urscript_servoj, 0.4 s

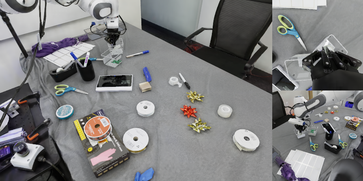R joints 24 63 -11 -61 22 123 77, 735 265 59, -2 16 -99, 95 32 3, 13. Camera 270 -721 611, 39 63 -67, 82 -57 -6
servoj([0.4218, 1.0974, -0.1966, -1.0571, 0.3898, 2.1522, 1.3406])
rq_move(217)

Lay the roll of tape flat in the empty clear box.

servoj([0.4114, 1.1181, -0.1820, -1.0494, 0.4052, 2.1967, 1.3114])
rq_move(179)
